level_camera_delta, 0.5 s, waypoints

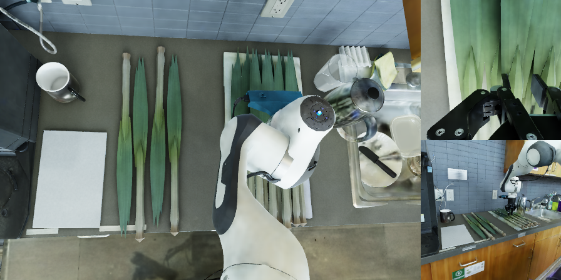R 263 810 146, 1 100 1, 100 -1 2, 32. Camera 998, 14 97 18, 99 -14 0

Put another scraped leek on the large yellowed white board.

R481463497499476501501
